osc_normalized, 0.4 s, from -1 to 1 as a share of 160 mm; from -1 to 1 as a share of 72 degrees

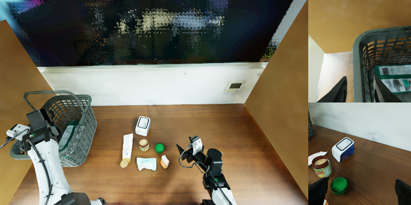R 296 -161 209, 83 51 -22, 52 -85 -1, 79. L 211 538 355, 1 83 -56, 100 -5 -5, 35. Camera -48 -7 894, 69 1 -73, 0 -100 -2

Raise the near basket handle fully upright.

[0.000, 0.000, 0.000, 0.000, 0.000, 0.000, -0.60, -0.012, 0.031, -0.202, -0.016, -0.002, 0.014, 0.34]
